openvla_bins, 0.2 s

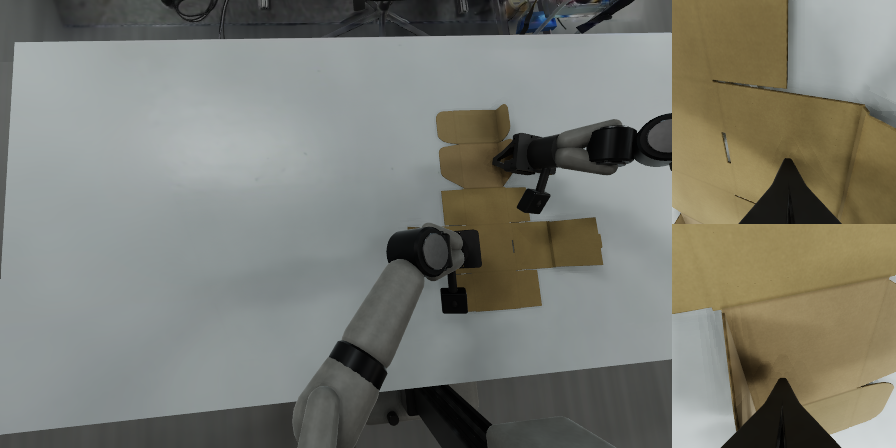R 342 -134 650, -34 -6 94, -94 -6 -34, 0. L 227 54 628, 31 8 95, -95 9 30, 0. Camera 624, 7 -13 -99

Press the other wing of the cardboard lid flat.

137 128 130 128 128 129 0 128 128 128 128 128 128 0
